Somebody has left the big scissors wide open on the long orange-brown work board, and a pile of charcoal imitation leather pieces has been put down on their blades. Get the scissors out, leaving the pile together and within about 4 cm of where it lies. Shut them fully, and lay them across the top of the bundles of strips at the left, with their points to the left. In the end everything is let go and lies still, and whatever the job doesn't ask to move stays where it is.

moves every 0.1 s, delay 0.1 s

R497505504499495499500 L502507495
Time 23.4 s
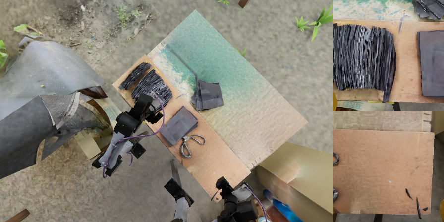C587 R580729169534589531568499427093 L484726270536587535569500428093

R493510508498491498500 L505514490501500499500
R488517514496484497500 L508523483503500497500
R483519519495478495500 L510522480506499494500
R482517521495475493500 L512519481509498492495
R483517520496474491500 L515518484509497491495
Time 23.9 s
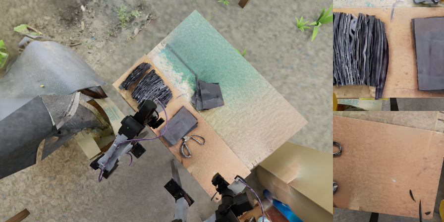C587 R575738174527591531580497440093 L486739261536588531566500425091

R490509514498481492500 L512509494508496492500
R490510513497481492500 L513511495508495492500
R490511516497480491500 L514513492508495491500
R490510513497483493500 L511510492507496492500
R489512513497481493500 L511511492507496492500
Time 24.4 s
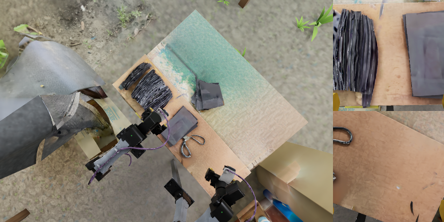C587 R569746181522592533593491463093 L490751252538586533564501423089

R489512515497480492500 L513512492508495491500
R490510512497483493500 L511511493506496492500
R488512514497481493500 L512512492506495491495
R489513515497480493500 L514512493507494490495
R490512512497483494500 L512509493506496491500
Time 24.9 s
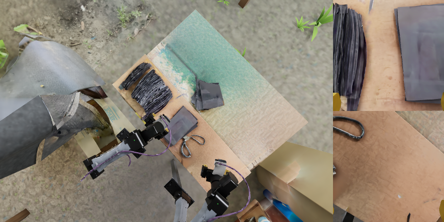C587 R564752187519592533598485487093 L493762245541583537564502423084

R490514514496481494500 L512511492506495491500
R490517516496479493500 L514512492506494490500
R491516513496483495500 L512510493506495491500
R489519515495481495500 L513512492505495490500
R490521517495480495500 L515512492506494489500
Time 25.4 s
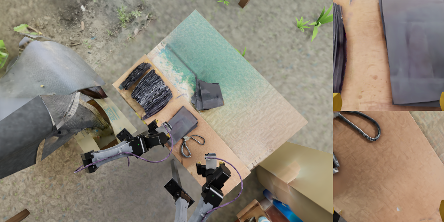C587 R560757191517593534598480507093 L495770240543581539564504423084

R491518514495483495500 L513508493505495490500
R490520514494481495500 L514511492505494490494
R489521516494479494500 L516513492505493488494
R490517513495482496500 L514512493504494490500
R488521514495481496500 L514514492504494491500
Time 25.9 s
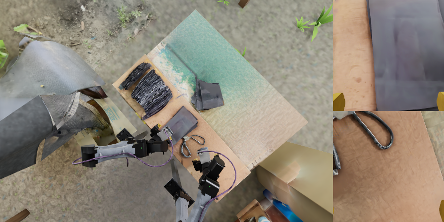C587 R554765197513594531592477532093 L499780232548577541562503422079

R488522516495479495500 L517515491504493490500
R483527520493475495500 L516518488505495490500
R482531521492474495500 L515516490504494490500
R484530519492479496500 L512504498503493490500
R487526515493484498500 L512493502502494489500
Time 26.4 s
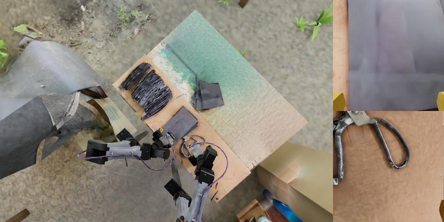C587 R548774205508596527579477557093 L501790226549575545563506422079

R489522512494489499500 L509490505502494491500
R492517510495492499500 L505493505502496494500
R493512509495494499500 L503495504502497496500
R494509508496496500500 L502495504502497497500
R496506507497497500500 L502496503501497497500
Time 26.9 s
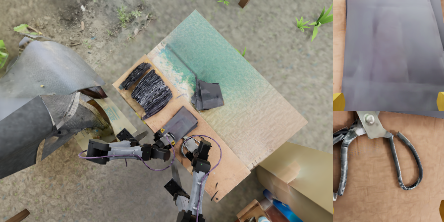C587 R545783208505598520574482565093 L503788227552571547566502425079

R497503508498498500500 L501498502
R497502509
R496503510498498500500
R496503508
R497501507
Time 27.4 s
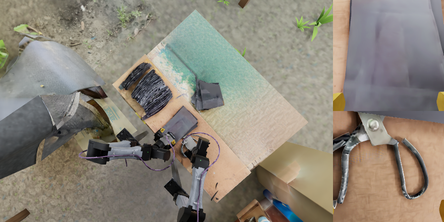C587 R543785210504598518573485567093 L504787228552570549567501426079

R498499504
R499497504
R500497504
R500497503
R499497503
R499498502
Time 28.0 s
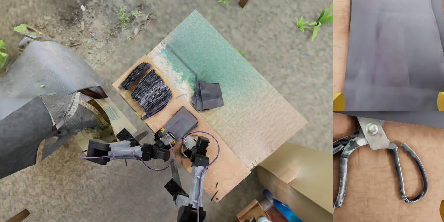C587 R543785211504598519572484567093 L504788228552570549567501426079

hold
R500501498
R500501497
R500501497
R500500497
R499500497
R499500498
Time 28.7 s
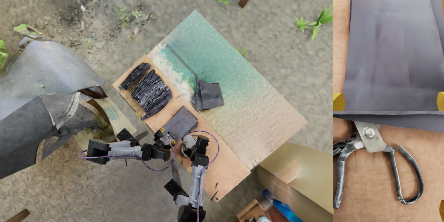C587 R543785212505598519572484568093 L504788228552570549567501426079

hold
hold
hold
hold
R495508499497501501500 L500503499
R491517499494502502500 L500506499501501500500
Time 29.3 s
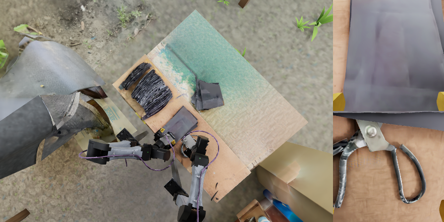C587 R543785211504598518572484567093 L504788228552570549567502426079

R489527498491503503500 L500508499
R491532497489503504500 L500509500501500499500
R495522498492502502500 L502505500
R498516499494502502500 L503505501
R499513500495501501500 L503505501502499497500
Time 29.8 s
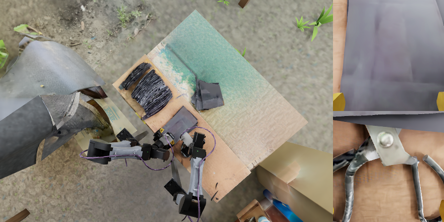C587 R540795211501600506574495567093 L503791227552570548566502425079

R499511500496500501500 L502507501502499497500
R499510497496500501500 L502507501502499497500
R499507497 L503506502502499497500
R499504498 L504505502502498496500
R499508498497500501500 L503505502502498496500
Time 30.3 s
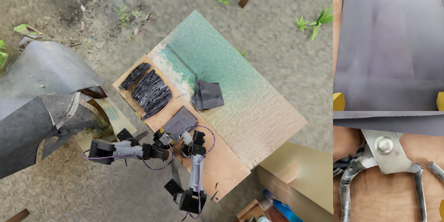C587 R540798211501600503575498566093 L502795227553569549566502425079

R499510498496500501500 L503504502502498496500
R499510498496500501500 L503503502502498497500
R499509497497500501500 L503504502502498498500
R499507497 L501507502
R499508497497499501500 L500509503
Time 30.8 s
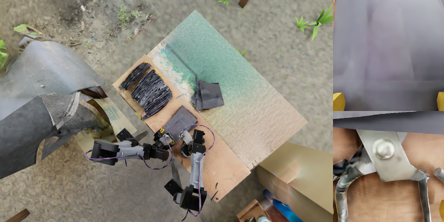C587 R540800211500600500575500566093 L503797227555567550566501425079

R499508498497499501500 L499509503
R499507498 L498507503
R499504498 L496506502
R499504497 L495506502
R499504497 L495506502
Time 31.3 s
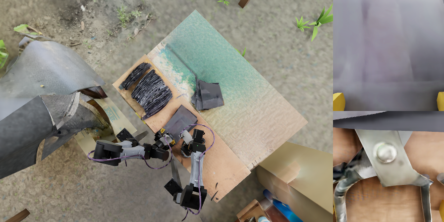C587 R540801211500600499575501566093 L504798227557565551567500425079

R499504497 L495506502
R499504497 L495506502
R499504498 L495506501
R499504497 L495506501
R499504497 L495506501
R499504497 L495506501
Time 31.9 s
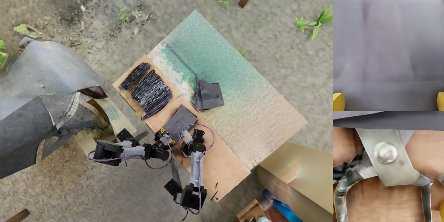C587 R540801211500600499575501566093 L505798227557565551567500426079

R499504497 L495506500
R499504498 L495506500
R499504498 L495506500499501503500
R501503496500500500500 L495506500499501503500
R503502494 L495506499499501503500
R504502493501500500460 L495506499499501503500
R504502492501500500460 L495506499499501503500
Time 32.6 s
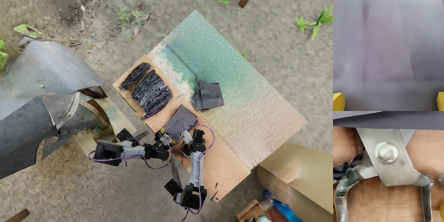C587 R540801211501600499574500567065 L504798227557564552567500426079

R503502490500500500460 L495506499499501503500
R503502490500500501460 L497505498499502503500
R504502490500501500460 L497505498499502503500
R505501490500501500466 L497505498499502504500
R505500489499501500466 L497505499499501503500
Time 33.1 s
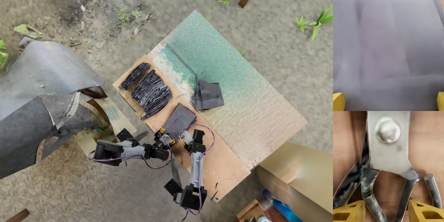C587 R540801211501600500574500567035 L504798228557564552568500426079

R506498488498501499466 L497504498499501503500
R507494487496501497490 L498503498
R507490486494501496490 L498503498
R510490480494505496490 L498503498
R512490475494509496490 L498503499
R516490466494516496490 L498503499
R520490457494522496490 L498503499
R522490450493528496490 L498503499
R523490450493531496490 L497503500
R519491455494532496490 L496503502
